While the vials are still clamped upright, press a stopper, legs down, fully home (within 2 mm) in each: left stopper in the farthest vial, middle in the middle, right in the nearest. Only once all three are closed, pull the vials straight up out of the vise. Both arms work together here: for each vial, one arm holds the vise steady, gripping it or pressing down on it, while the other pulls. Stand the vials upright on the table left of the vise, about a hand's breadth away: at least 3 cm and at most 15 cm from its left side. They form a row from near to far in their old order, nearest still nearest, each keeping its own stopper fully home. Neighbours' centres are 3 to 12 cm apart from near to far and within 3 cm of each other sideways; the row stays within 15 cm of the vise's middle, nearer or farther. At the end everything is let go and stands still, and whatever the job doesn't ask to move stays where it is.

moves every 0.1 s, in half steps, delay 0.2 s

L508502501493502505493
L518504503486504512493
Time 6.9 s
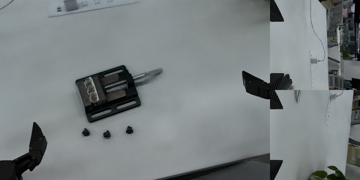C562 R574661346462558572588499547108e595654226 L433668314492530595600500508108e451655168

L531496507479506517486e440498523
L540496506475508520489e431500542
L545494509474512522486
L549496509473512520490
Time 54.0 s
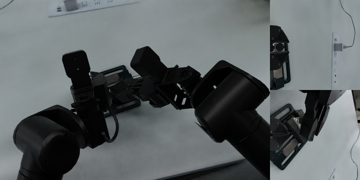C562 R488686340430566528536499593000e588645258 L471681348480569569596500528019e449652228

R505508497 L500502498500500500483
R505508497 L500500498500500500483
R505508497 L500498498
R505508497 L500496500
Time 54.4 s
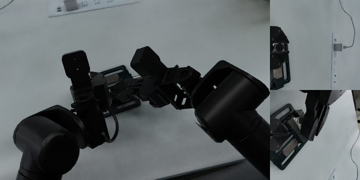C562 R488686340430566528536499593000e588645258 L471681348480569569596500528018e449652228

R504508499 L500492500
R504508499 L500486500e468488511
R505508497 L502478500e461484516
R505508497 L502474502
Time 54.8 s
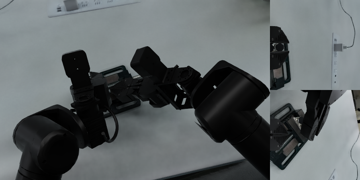C562 R488686340430566527536499593000e588645258 L471680348480570569596500528018e448651228

R504508499 L502476502
R504508499 L499476504
R505508497 L497478504e476486513
R505508497 L500484502e472486512
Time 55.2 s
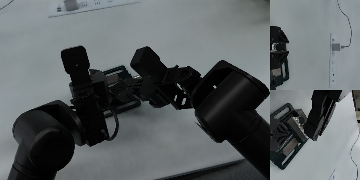C562 R488686340430566527536499593000e588645258 L471676348480569569596501527018e444649230

R504504499 L495486503
R504502499 L502486500
R505500497 L500482502
R502500498 L500486502
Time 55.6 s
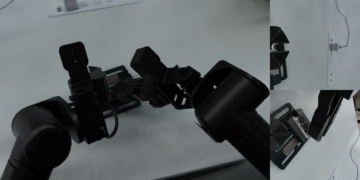C562 R488686340430566527536499593000e588645258 L471673348480569569596500528018e441648232

L500492502e483490506
Le483492506
L496498501
hold
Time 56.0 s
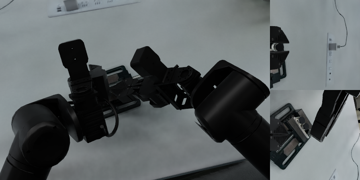C562 R489686340431567527536499593000e588645258 L472671348480569569596500528018e440647233

hold
hold
hold
hold
hold
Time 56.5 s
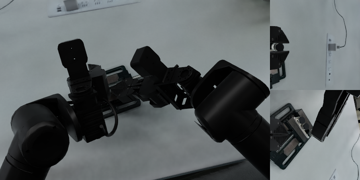C562 R489686340431567527536500593000e588645258 L471671348480569569596500528018e439646233

L484494500
L466488497
L442492497
L432504496
L444510494
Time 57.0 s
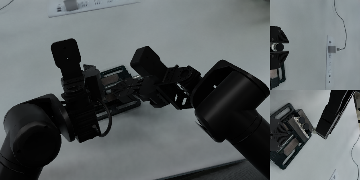C562 R489686340431567527536500593000e588645258 L467670348480569569596500528018e436646232

L451520493
L445528492
L441530491
L453532493
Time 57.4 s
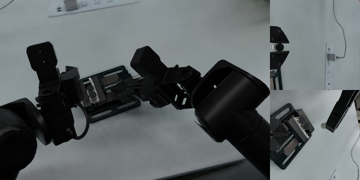C562 R489686340431567527536500593000e588645258 L457672347480569570596500527018e430645229

L464534495
L466534495
L474528496
L484518496
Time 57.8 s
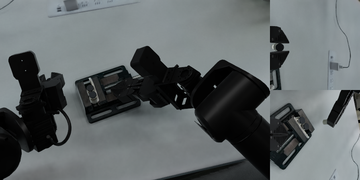C562 R489686340431567527536500593000e588645258 L447678346480569570596500528018e424644224

L493518495
L496520497
L496522497
L499520496
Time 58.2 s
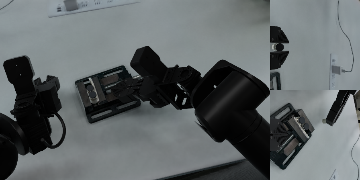C562 R489686340431567527536500593000e588645258 L443682346480569570596500528018e422644222

L496520497
L498516498
L501514496
L503512496
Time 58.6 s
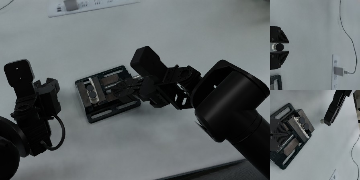C562 R489686340431567527536500593000e588645258 L442685346480569570596500528018e422645221

L503512496
L502508498
L502504498
hold
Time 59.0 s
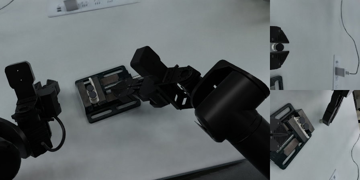C562 R489686340431567527536500593000e588645258 L442686346480569569596500528018e422645221

hold
hold
hold
hold
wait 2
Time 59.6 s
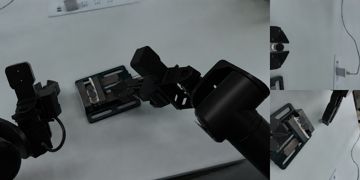C562 R489686340431567527536500593000e588645258 L442687346480569569596500528018e422645221

L500498500500500500514
L500496500500500500513
L504476501500500500514
L506458501500500500508
L528436502502500500507
L546428501
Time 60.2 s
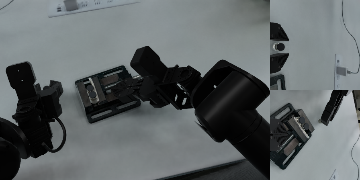C562 R489686340431567527536500593000e588645258 L443685345480570569596500527030e423645221

L566442502502502500506
L564460502
L563476497
L559486497
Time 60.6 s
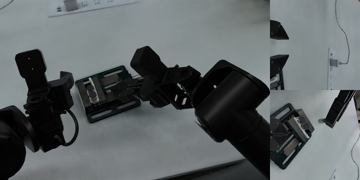C562 R489686340431567527536500593000e588645258 L453674345480569569596501528037e427645225

L551492498
L545494499
L535494499
L522496501
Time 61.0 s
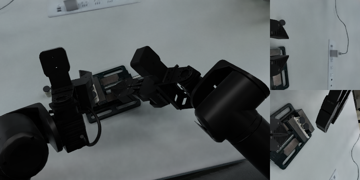C562 R489686340431567527536500593000e588645258 L464672344480569569596501527039e433647228

L516500500
L514504500
L514506500
L512508498
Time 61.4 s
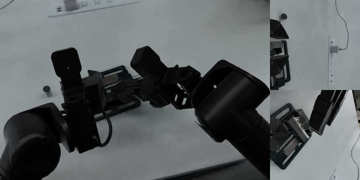C562 R489686340431567527536500593000e588645258 L469672344480569570596500527039e436648229

L512508498
L512508498
L510508500
L504506499e491496503
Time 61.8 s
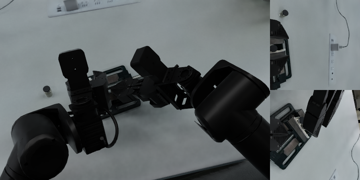C562 R489686340431567527536500593000e588645258 L472672343480569570596500527039e438648229

Le490494502
L494498501
L496498501
L496498501
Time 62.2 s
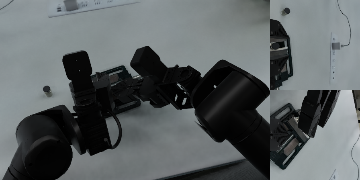C562 R489686340431567527536500593000e588645258 L474674343481569569596500527039e438648229

L496498501
hold
hold
hold
hold
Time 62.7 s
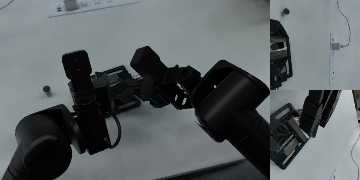C562 R489686340431567527536500593000e588645258 L473673343480569569596501527039e437648229

R500502500 L500516498500498498489
R500504500 L501532496500498498489
R500506500 L503544492498498500492
R500508498 L503542494
R502508498 L505526497
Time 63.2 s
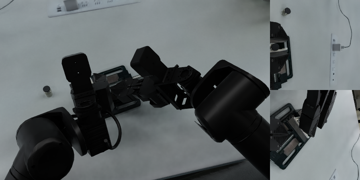C562 R489686340431567527536500593000e588645258 L473676343479569570596500529030e437648228

R502508498 L505514497
R502508498 L502506498500500500471
R502508498 L503506496500500500471e492498501
R502508498 L505504497500500500480e492496501
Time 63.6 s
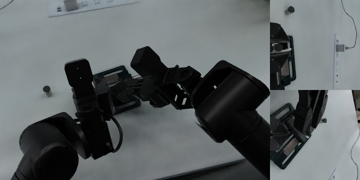C562 R489686340431567527536499593000e588645258 L473680343479569569596500529025e438649227

R502508498 L503504496498502500483
R502508498 L503504496498502500483
R502508498 L503504496498502500483
R502508498 L502502498
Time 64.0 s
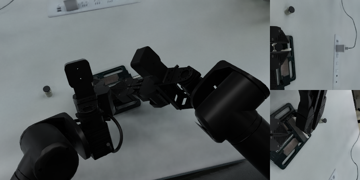C562 R488686340431566527536499593000e588645258 L473680343479569569596500529018e437649228

R502508498 L502500498
R502508498 L502494498
R502508498 L502488498
R502508498 L502480500
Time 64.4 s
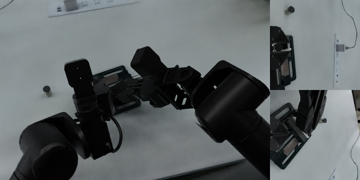C562 R488686340431566527536499593000e588645258 L473680343479569569596500529018e436648228

R502508498 L502470502
R502508498 L503468505
R502508498 L501472504
R502508498 L499474504
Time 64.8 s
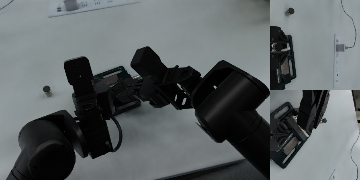C562 R488686340430566527536499593000e588645258 L473678342479570568596501528018e436648228

R502508498 L499480504
R502504498 L501482504
R502502498 L499480504
R502500498 L499474506e490490511
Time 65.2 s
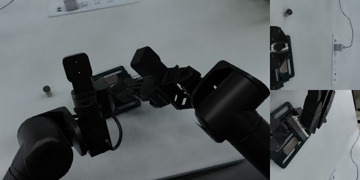C562 R488686340430566527536499593000e588645258 L473675342479570568596501528018e436647229

L499480506e489490508
L497488506
L500494502
L499494504
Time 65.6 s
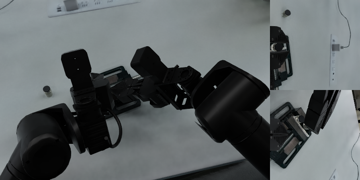C562 R489686340431567527536500593000e588645258 L473672342479570568596500528018e435646231

L499494504
L499494504
L498496502
hold
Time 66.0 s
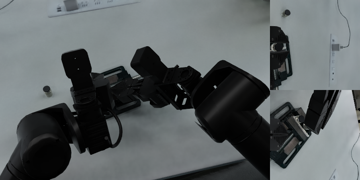C562 R489686340431567527536500593000e588645258 L473672343479570569596500528018e435646231

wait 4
L484494496
L469488491
L446496486
L434512480
L446516482
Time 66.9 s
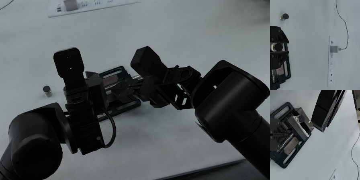C562 R489686340431567527536500593000e588645258 L469670342480569569596500528018e432646229

L450522482
L446528482
L442530483e476504460
L456534485e485506465
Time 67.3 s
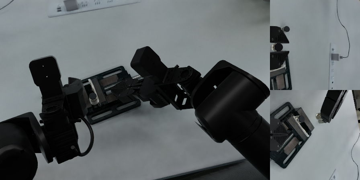C562 R489686340431567527536500593000e588645258 L460672339480569569596500528018e425645224

L466538487
L470536487
L475530490
L483520491
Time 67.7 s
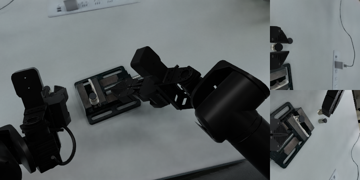C562 R489686340431567527536500593000e588645258 L449679336480569569596500528018e420645217

L489520494
L494520497
L495522495
L497522495
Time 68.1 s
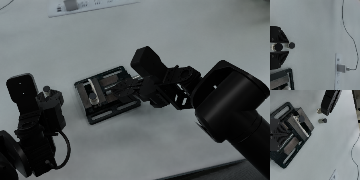C562 R489686340431567527536500593000e588645258 L446682336479569569596500528018e419645215

L497522495
L499518496
L499516496
L499516496
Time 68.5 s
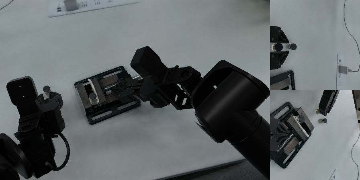C562 R489686340431567527536500593000e588645258 L445685335479569569596500529018e419645214

L501514496
L501510496
L501506496
L501506496
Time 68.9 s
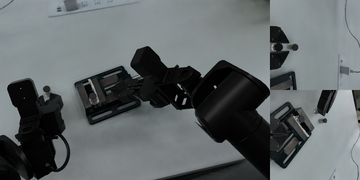C562 R489686340431567527536500593000e588645258 L445686335479569569596500529018e419645213

L500506498
L502506498
L500504498
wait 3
L502498500500500500514
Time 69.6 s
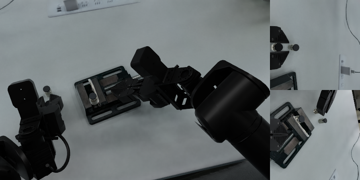C562 R489686340431567527536500593000e588645258 L445687335479570569596500529018e419645213

L502496500500500500513
L504478501500500500514
L506458501502498500508
L525434508504498501507
L547428509
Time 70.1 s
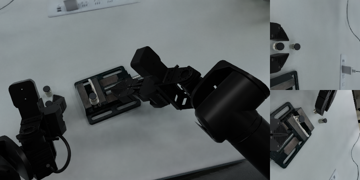C562 R489686340431567527536500593000e588645258 L446685334479570568596500529030e419645214

L563440513502502498506
L567458514
L559474509
L556484506e545514521
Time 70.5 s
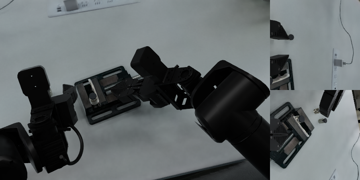C562 R489686340431567527536500593000e588645258 L455674335479570569596500529037e424646219

L547492507e544514517
L542496504
L530500502
L521496505
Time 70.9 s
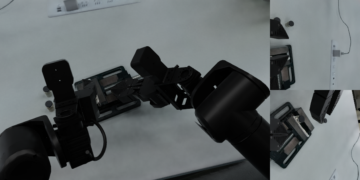C562 R489686340431567527536500593000e588645258 L467672337480570569596499529039e432649223

L516498504
L514502504
L514504504
L514504504
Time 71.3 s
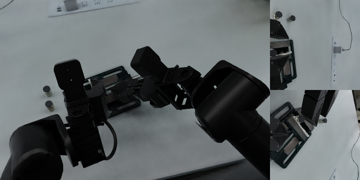C562 R489686340431567527536500593000e588645258 L471672337480570569596500529039e435649225

L512502504
L514502502
L510500503
L504500503
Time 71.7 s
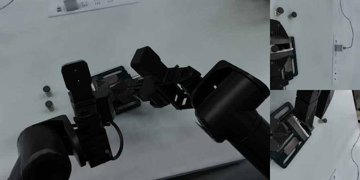C562 R489686340431567527536500593000e588645258 L474673337480570569596500529039e437650225

hold
L498496502
L500496502
hold
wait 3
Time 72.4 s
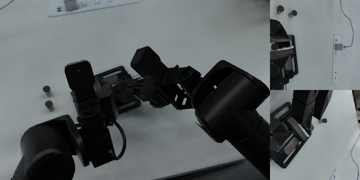C562 R489686340431567527536500593000e588645258 L475674337480570569596500529039e438650226

hold
R500502500 L500516498500498502489
R500504500 L501530496500496502489
R500506500 L505542493498496500491
R500508500 L503540492
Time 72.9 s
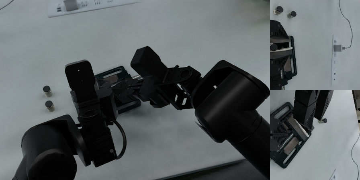C562 R489686340431567527536500593000e588645258 L474674338478569569595501530034e438650225

R500508498 L503528494
R502508498 L501516496
R502508498 L500508498500500500472
R500508498 L500506498500500500472
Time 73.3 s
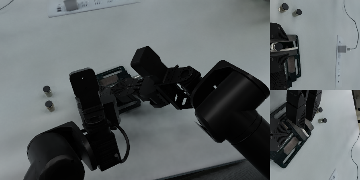C562 R489686340431567527536499593000e588645258 L475680337477569568595500531028e439651224

R502508498 L501506496498500500481
R502508498 L501506496498500500483
R502508498 L501506496498500500483
R502508498 L501506496498500500483
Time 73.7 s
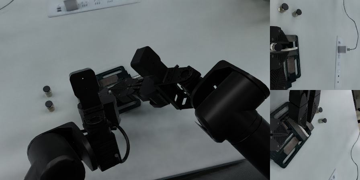C562 R489686340431567527536499593000e588645258 L475680337477569569595500532018e439651224

R502508498 L501504496
R502508498 L501500496
R502508498 L501496496
R502508498 L500490498
R502508498 L500480500e489494508
R502508498 L500472502e488492510
